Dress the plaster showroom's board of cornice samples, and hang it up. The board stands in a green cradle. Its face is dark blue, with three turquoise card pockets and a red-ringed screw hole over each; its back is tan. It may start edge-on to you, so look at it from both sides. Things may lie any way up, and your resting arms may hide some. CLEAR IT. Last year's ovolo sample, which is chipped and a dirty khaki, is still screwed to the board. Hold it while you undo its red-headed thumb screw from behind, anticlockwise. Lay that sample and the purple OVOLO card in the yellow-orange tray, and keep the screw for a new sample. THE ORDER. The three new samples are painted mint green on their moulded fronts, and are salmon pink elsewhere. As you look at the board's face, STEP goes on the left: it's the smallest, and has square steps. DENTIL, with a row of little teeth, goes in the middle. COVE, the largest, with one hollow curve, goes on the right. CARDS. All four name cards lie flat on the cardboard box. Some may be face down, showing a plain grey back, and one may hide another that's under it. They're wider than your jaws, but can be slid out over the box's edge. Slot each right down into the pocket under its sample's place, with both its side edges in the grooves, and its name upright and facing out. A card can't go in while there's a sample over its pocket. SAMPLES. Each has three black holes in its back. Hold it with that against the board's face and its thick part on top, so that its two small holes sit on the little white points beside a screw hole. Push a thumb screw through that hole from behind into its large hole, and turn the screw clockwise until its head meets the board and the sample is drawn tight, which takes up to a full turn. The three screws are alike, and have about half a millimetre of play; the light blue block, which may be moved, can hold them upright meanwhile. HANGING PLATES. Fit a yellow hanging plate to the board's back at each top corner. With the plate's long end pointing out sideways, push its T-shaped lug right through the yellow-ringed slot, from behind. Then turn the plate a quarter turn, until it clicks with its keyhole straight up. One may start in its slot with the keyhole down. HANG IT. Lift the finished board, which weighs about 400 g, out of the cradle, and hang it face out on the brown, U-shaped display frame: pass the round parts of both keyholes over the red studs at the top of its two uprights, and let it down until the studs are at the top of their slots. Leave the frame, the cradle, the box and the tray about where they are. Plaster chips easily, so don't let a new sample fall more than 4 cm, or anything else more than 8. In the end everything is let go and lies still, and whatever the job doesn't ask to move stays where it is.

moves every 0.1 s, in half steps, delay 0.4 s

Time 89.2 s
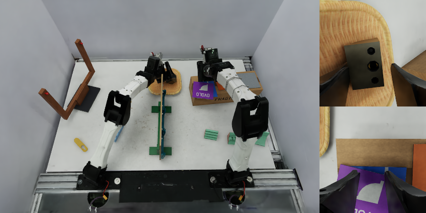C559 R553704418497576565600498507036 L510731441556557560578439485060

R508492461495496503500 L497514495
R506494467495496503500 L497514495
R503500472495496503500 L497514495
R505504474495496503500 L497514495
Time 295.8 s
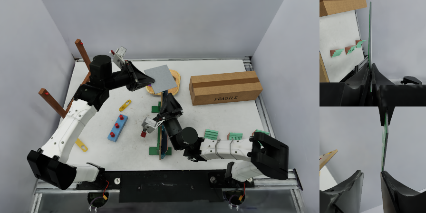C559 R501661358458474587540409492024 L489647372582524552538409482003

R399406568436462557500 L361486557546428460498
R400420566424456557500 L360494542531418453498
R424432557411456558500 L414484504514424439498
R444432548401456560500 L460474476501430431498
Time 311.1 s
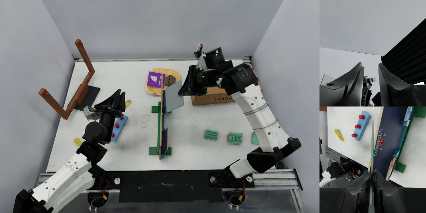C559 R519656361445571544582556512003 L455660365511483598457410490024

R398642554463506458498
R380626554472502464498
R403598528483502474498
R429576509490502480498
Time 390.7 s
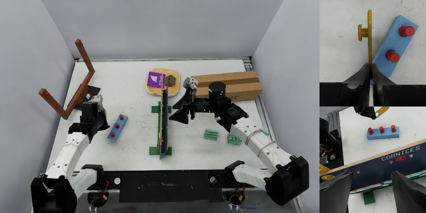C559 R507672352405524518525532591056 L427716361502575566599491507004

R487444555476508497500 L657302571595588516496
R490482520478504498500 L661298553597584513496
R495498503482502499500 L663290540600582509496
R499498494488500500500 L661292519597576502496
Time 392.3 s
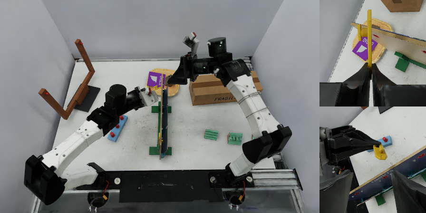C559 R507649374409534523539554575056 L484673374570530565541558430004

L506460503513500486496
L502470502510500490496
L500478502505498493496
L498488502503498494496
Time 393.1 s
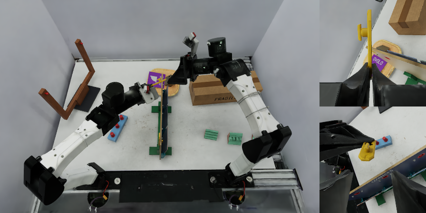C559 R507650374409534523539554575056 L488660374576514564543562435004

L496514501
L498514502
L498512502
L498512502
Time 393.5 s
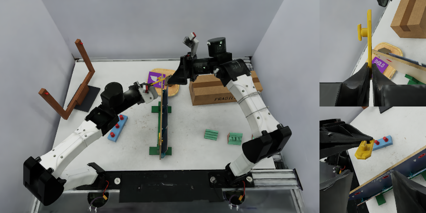C559 R507650374409534523539554575056 L488659374576511564545562436004

L498512502
L498512502
L498510502
L500508500
L500506500
L500506500
L498504502
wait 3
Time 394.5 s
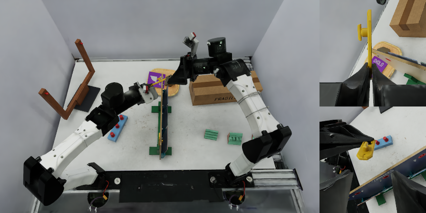C559 R507650374409534523539554575056 L488659374576512564544562435004

hold
hold
R483498493507506495500
R468496486512512490500
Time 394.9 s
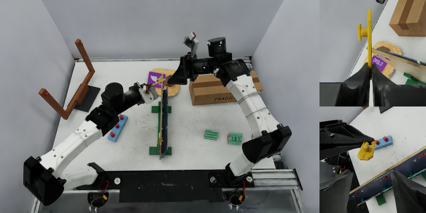C559 R507650374409534523539554575056 L488660374576513564544562435004

R470496486512514488500
R478498500510516492500
R488506518507516495500
R488512528503516496500
R483518523501512496500
R483522523499510496500
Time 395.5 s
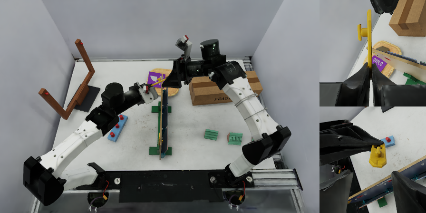C559 R501649370409536522539550577056 L488660374576513564544562435004

R485528524499508496500
R485530526497508495500
R483532523497508495500
R484532521497506495500
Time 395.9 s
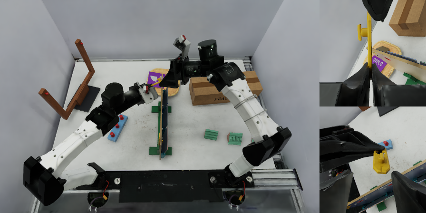C559 R498648370410535526541548577056 L488660374576513564544562435004

R490528520497506495500
R494526519497506495500
R499524518497508495500
R499522516497508495500
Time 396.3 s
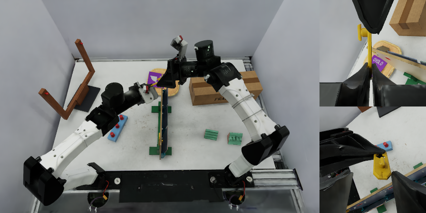C559 R496649371410536526542548577056 L488660374576513564544562435004

R499520516497508495500
R499520516497508495500
R501520515496506497460
R500518512498504498460
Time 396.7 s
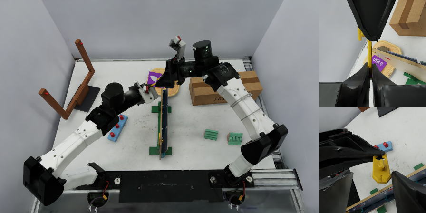C559 R495650371410536526542548577056 L488660374576513564544562435004

R501514506498502498460
R495504493498496500475
R495504493498496500475
R495504493498496500475
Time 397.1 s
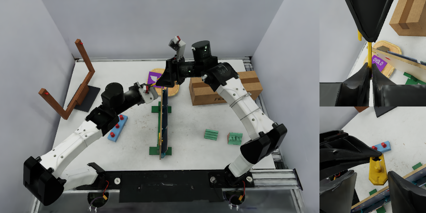C559 R495651373412537529545547576035 L488660374576513564544562435005

R497504493
R497504493
R497504493
R497504493
R497504493
R497504493
R497502493
R497502493
R497502493
R497502493
R497502493
R497500493
R497500493
R497500493 L502496500502500500522
R499500494 L502496500502500500522
R499500496 L500496500502500500519
R513494515504508501490
R518492522506510501490
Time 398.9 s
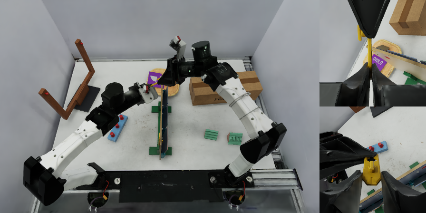C559 R496652374412538530546547575026 L488660374575514564544562435005

R517492519506510501490
R515492517506510501490
R513490515506508501490 L499506496498500502500
R510486510506508501490 L499512494495502503500
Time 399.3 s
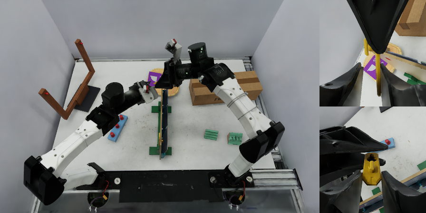C559 R493653371411539523542550576026 L488660374576513564545562435026

R499466514509508508490 L480510478493502503500
R488448518509510516490 L461506460493502503500
R486436522503516535490 L445508445488500500500
R487428524498524551490 L435512437481498494500
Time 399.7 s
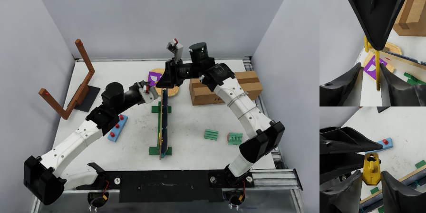C559 R494654373411539525543550575026 L488660374576513564544562435026

R497440516488534565490 L456504453459496482531
R505444515481540576490 L479500472436494471531
R509446516477544585490 L500458492419490456522
R510442520476546591490 L504404501412486440500
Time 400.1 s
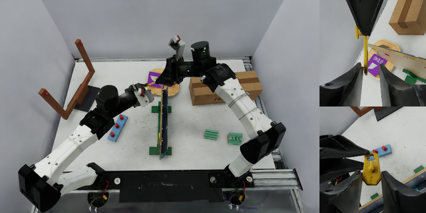C559 R494651375410533530544552573026 L483657369576511564545562436026

R512438525478548594490 L503368505412482430500
R516436523478550595490 L502350500413482422500
R515434517479550598490 L504366503416486419500
R518436512479550598490 L507388507416488417500
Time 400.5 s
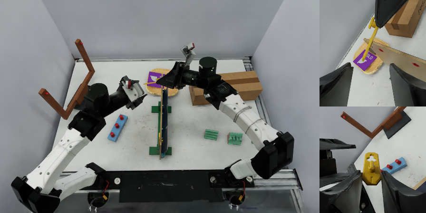C559 R495652374411512545539573557026 L479650367575514564555541427056

R526436511481550600490 L506458511414490416500
R535442511479552600490 L506506511412492416500
R527460507478548595490 L502564509410492418500
R515486505475544587490 L500592510410492418500
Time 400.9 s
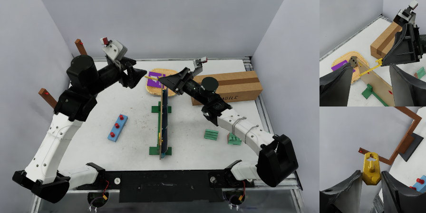C559 R497653377425491565520591537026 L479623370574505568568496427056

R499518506477532567490 L496610509417490423500
R491540504476524548490 L494608511426486427500
R499526506486516532490 L505586515443488444500
R503508505492512523490 L517564519457492457500
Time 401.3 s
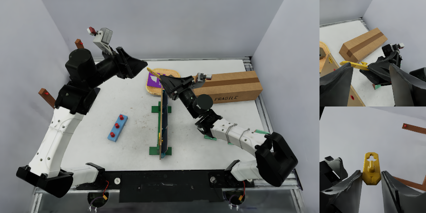C559 R498650376448473581489596525026 L479626373571507570561445444056

R506496503497506514490 L515522517477496471500
R498500502498504510490 L510506514489496482500
R492504498 L502504509494498491500
R490506498 L501504504495498493500
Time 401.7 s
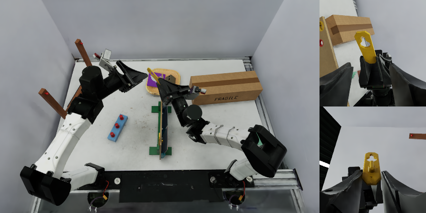C559 R497655376464473589471594517026 L479648375569515571544414476056

R488508498 L501508504495498495500
R490508500 L501510504494498497500
R494504501 L499510504
L500508502
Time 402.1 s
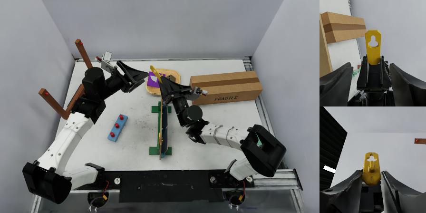C559 R499653377468471590467593518026 L480648376569513571537409481056

R498494500 L500508502
R498494500 L500506502
R500494500
R500494500
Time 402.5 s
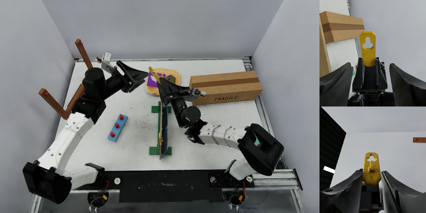C559 R497655377468472590467593517026 L480649376569513571535408482056

R500494500
R500496500
R500496500
R500494500
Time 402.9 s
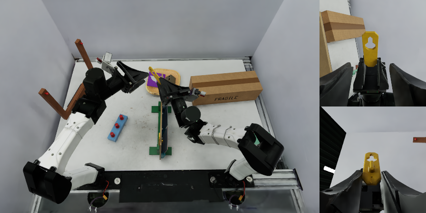C559 R497655376468472590467593517026 L480650377569513571536408483056

R500496500
R500496500
R500496500
R498496500
R500496500
R500496500
R500496500
R500496500
R500496500
R500496500 L512504510
L522510523502500502500
L522508523
L524498521
L523480519508500500500
L518468514513500498500
L519466516513502496500
L517470516511500496500
L519472516511502498500
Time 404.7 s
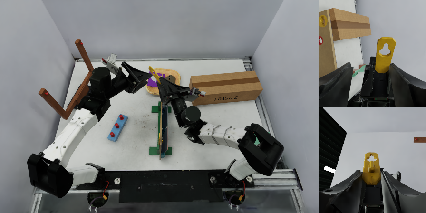C559 R497655377468472590467593517026 L483655380568519571538408488056

L520474514511502498500
L520472512511502498500
R496498497 L520474512511502498500
R495500495 L520474512511502498500
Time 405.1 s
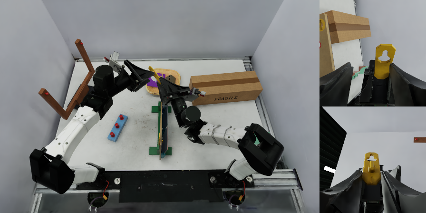C559 R497655377468472590467593517026 L485655382568518571538408487056

R493500495 L517474509511502498500
R489500492502494498490 L513474507511500498500
R487498491503492496490 L511474506511500498500
R487498491503492496490 L509474506509500498500
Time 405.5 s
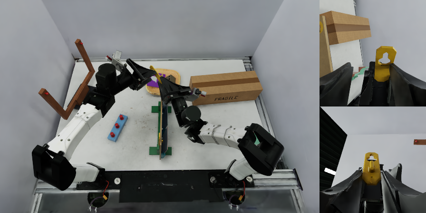C559 R498655377470472591466592518026 L487656384568519571538408487056

R488498490503492496490 L509474504511500498500
R488500490503492496490 L509476504509500498500
R486504489501492496490 L506482503509500498460
R483506491501492496490 L504484503507500497460
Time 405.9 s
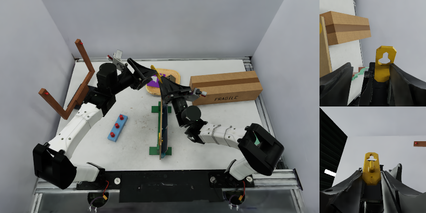C559 R499655378471472591466592518026 L487655384568519571538408487056

R486504489501492496490 L501490504504500499460
R488498490504492499490 L497504506498498500482
R488496490504494501490 L497508504498498502488
R490494488504494501490 L497514504
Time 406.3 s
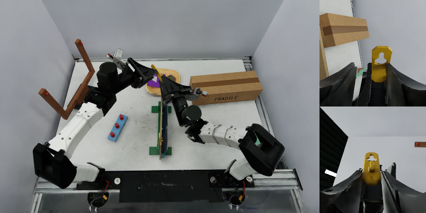C559 R499654378471472592467593518026 L489653384569515571537409484032

R492494488504494501490 L497514506
R492494488504494501490 L497512504
R492494490504494501490 L497512504
R492494490504494501490 L497512504
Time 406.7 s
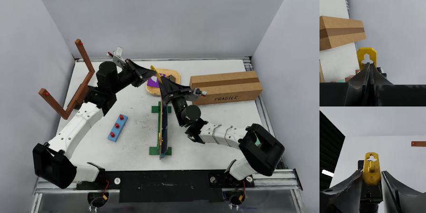C559 R499655378470473592468593517026 L489651384570513571536409481000

R492494490504494501490 L497512504
R492494490504494501490 L497512504
R492494490504494501490 L497512504
R492494490504494501490 L497512504
R492494490504494501490 L497512504
R492494490504494501490 L497512504
R492494490504494501490 L497512504496498501540
R492494490504494501490 L497512504496498501540
R490498490504494501490 L497512504496498501540
R483514493499494494490 L500504502500500500519
R483516495497494493490 L500504502500500500515
R481522494496494491490 L500504502500500500507
R480526496494494489490 L500504502
R480526496494494489490 L500504502
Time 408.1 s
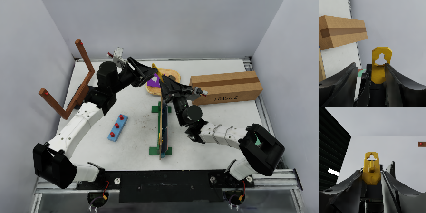C559 R500652377472469591464591520026 L489652385569515571537409483045

R480526496494494489490 L500504502
R480526496494494489490 L500504502
R478526496494494489490 L500504502
R480526496494494489490 L500506500498502500500
R480526496494494489490 L501510496496502499500
R478526496494494489490 L489508484
R480526496494494489490 L479506473
R480526496494494489490 L472506466
R480526498494494489490 L476506465496504501500
R487526504494498491490 L478504465496504499500
R497524507493502493490 L481504470
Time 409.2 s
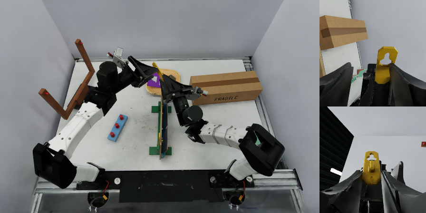C559 R500651377472468590463590521026 L489652385569515571537409483056

R515516519494512497490 L479508470496504499500
R538508534495522503490 L476504467
R542502535495524505490 L476504467
R539502530497522506490 L476504465
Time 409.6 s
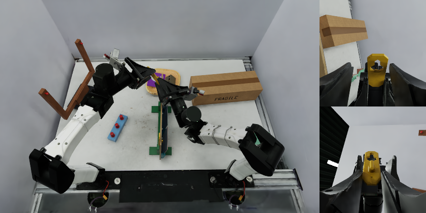C559 R494653373461469587465592517026 L486651382568514572537409483056

R534502527497520506490 L480508468496504499500
R527502519497516506490 L485514471496506501500
R518500512497512506490 L489514473494506501500
R511500506499508504490 L492514478494506501500
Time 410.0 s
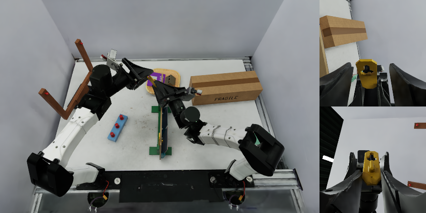C559 R493654373459471586467593516026 L484649381567513573537409482056

R506498501 L492516478494506501500
L492514478496506501500
L492514478496506501500
L493510482496504501500
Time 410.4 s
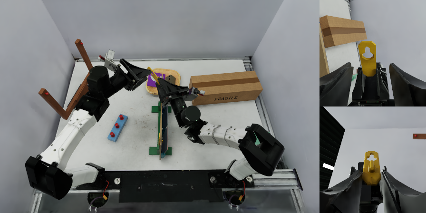C559 R496655376466472590467593517026 L482649380567513573537409482056

R498502498 L496506487
R498502498 L499504494
R498502498 L500506498
R496504497 L500504502
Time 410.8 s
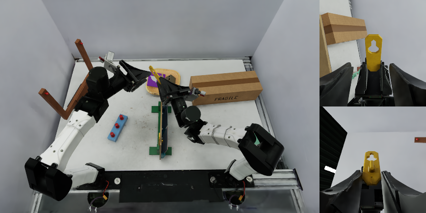C559 R497654376468471590466592518026 L482650378568514572537409483056

R498504498
hold
hold
hold
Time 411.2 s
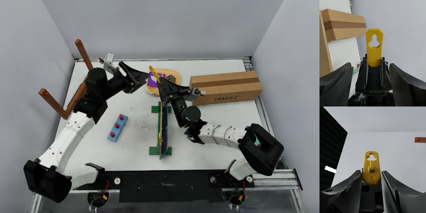C559 R497654376468471590466592518026 L481651377569515571537409483056

hold
hold
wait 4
L507496516500502500500
L515494529500506502500
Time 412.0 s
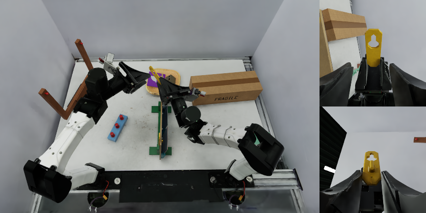C559 R497655376468471590467593518026 L481651377569515571537409483056

L522494535
L527488532
L520482514504504499500
L521476508507504497500
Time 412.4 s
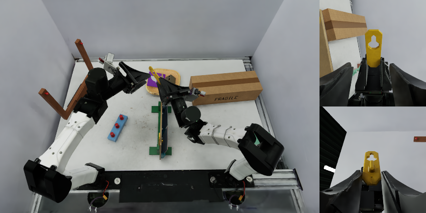C559 R497655376467471590467593517026 L482651377569516571537409484056

L520472510509502496500
L522472512509502496500
L526474513507504495500
L528472512507504495500
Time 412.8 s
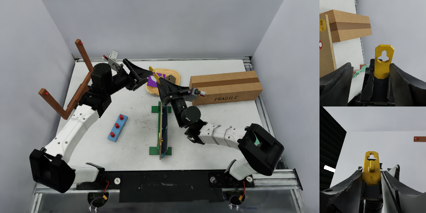C559 R497655376467471590467593517026 L483655382569519570539409487056

L529470510509504496500
L527472509509504496500
R494498497 L524470505509504496500
R493498495 L522470504509504496500
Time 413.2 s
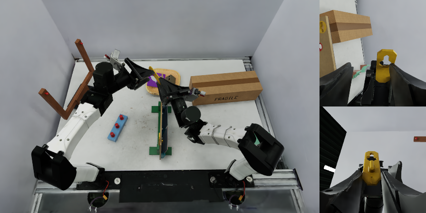C559 R497655376468471590467593518026 L485655384569520569539409487056

R491498494 L520470502509502496500
R491498494 L520470502509502496500
R491498494 L518470501509502496500
R491498494 L518470501509502496500
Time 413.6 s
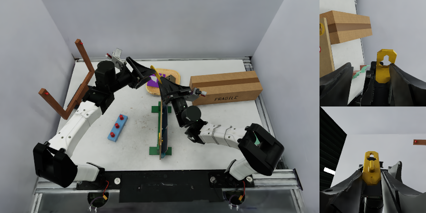C559 R498655377469472591467593518026 L486656385570520569539409487056

R491500494 L516472501507502495460
R489502494500494498490 L512478502507502497460
R487502493500494498490 L508490502503500496460
R489500494500494498490 L499510506496498499483
R489498494500494498490 L497514506496498501489
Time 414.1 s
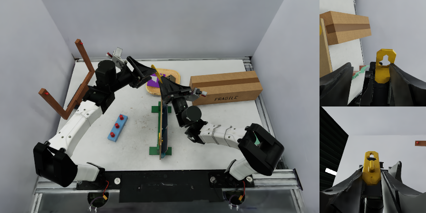C559 R499654377471471591466592519026 L487654385570518569539409485050

R491492492502494500490 L495518505494498501500
R491494492502494500490 L495518505494498501500
R491494492502494500490 L495518505494498501500
R491492492502494500490 L495518505494498501500
